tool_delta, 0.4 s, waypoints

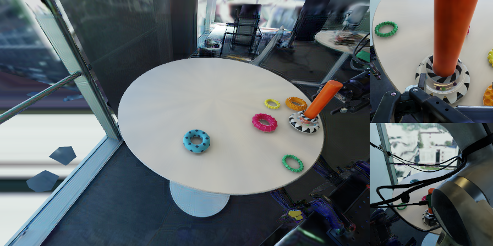R 521 378 454, -81 56 -15, -18 0 98, 88. Camera 462, 0 72 69, 100 0 0

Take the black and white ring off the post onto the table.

R514486537499499501501
